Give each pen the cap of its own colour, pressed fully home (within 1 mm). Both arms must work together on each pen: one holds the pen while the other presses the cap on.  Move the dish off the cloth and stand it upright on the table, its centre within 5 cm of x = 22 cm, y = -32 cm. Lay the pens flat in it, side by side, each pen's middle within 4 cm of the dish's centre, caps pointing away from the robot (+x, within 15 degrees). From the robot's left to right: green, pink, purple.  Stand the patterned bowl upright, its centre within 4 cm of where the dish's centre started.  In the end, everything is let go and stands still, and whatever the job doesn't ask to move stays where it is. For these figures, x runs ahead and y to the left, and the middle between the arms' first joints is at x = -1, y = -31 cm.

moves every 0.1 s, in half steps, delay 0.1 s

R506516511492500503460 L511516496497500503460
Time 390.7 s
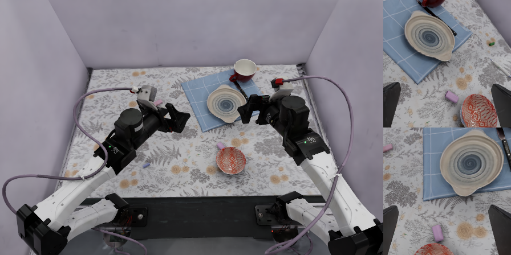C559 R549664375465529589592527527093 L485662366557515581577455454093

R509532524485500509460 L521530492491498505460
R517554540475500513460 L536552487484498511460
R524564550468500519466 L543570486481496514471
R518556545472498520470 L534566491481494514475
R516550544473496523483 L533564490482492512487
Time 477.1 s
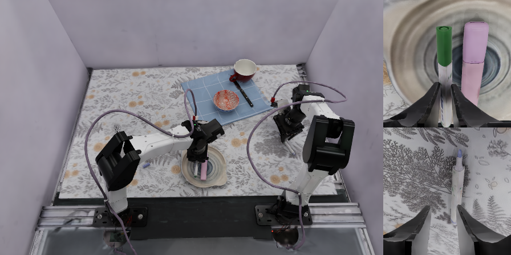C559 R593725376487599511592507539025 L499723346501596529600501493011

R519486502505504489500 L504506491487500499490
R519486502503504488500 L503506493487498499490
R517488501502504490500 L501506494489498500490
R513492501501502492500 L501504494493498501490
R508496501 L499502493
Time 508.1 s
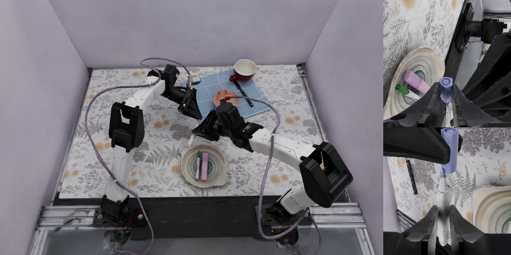C559 R500701371438556555562578491011 L504698382588539473531409472011

R503506499 L501496498
R503508499
R503508497
R503508499
R503508499 L505496504
R503508499 L507496509
R503508497 L508496512
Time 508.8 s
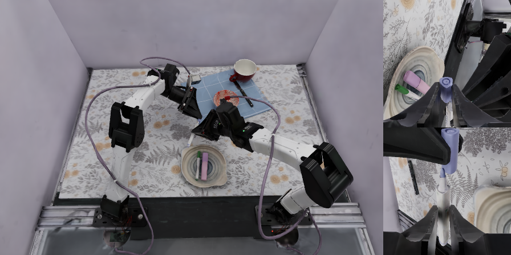C559 R500700371438555556561578492011 L504696382588539473531410470011

R504516495495500496490 L507500509
R508524491492500492490 L506508507489498500490
R505520493493500495490 L503524503490498502490
R500506500 L500540504491498505490
R497496503 L499544506493498506490
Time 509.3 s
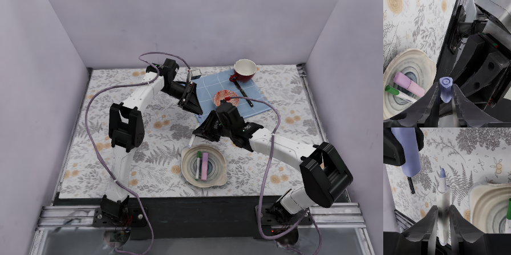C559 R501702370439558554564576489011 L505690382589536473528409470011

R496494505 L499544506496498505490
R496492505505500504490 L499544506496498505490
R493490506505500504490 L500544504496498505490
R494490504505500504490 L501540507
R494490504 L501534509
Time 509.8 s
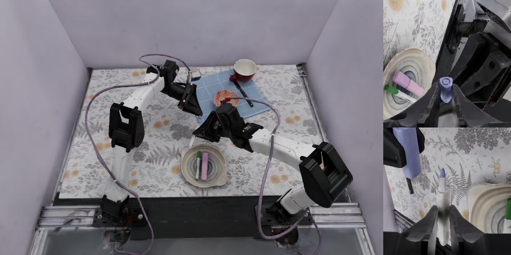C559 R501702370439558554564576489011 L505692382589536472529408473011

R497492503 L501524509
R497496501 L501518509
L500518504
L499516502
L499516502
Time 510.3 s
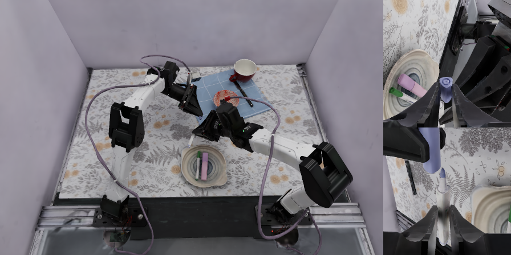C559 R500701371439557555563577490011 L505694383589536473528409471011

L497514501
L497512501
L497510501
L500506500
hold
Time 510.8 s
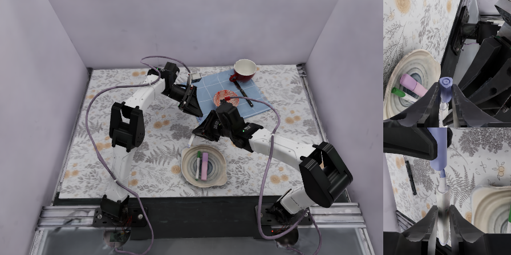C559 R500701371439557555563577490011 L505695383589537473529409472011

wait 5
R499498502
R501498503
R501498503
R500496504
R502496505
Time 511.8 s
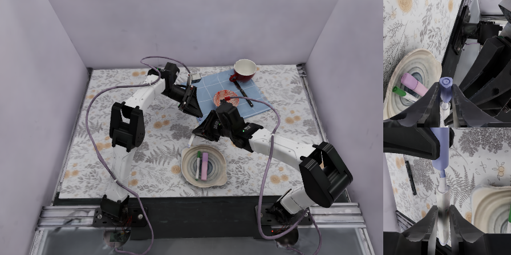C559 R500701371439557555563577490011 L505696383589537473530409473011

R501496507
R503496508
R502496510
R504494511
R503492512
R503490512
R502490512
R502490510
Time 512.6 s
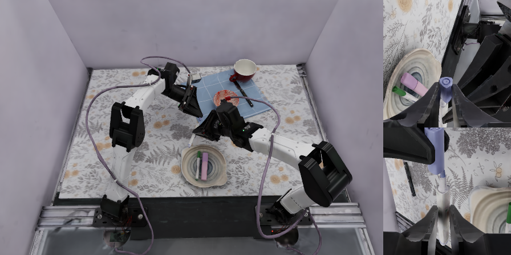C559 R501702372439557555563577489011 L505696383589537473530409473011

R501490509
R501490509
R501490509
R501490507
R501492507
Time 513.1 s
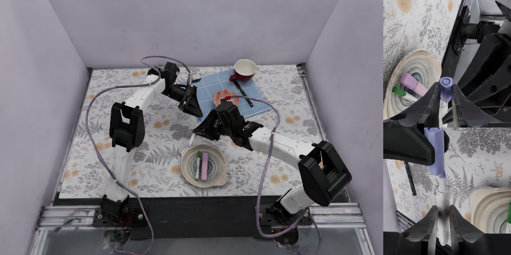C559 R501702372439558554563577489011 L505695383589537473530409472011

R501494507
R501494507
R501494507
R501494507
R501494507
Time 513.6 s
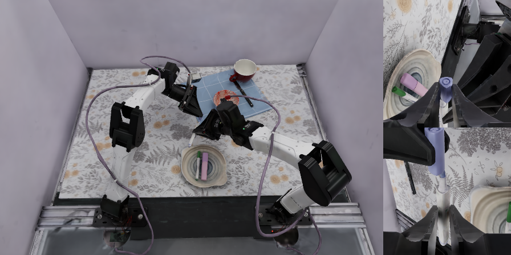C559 R501701372438558554563577490011 L505695383589537473530409472011

R501494507
R499494506
R499494506
R499494506
R499494506
R498492504
R496490500
R496490500
R496488500
R497488501
R497490501
R498500495
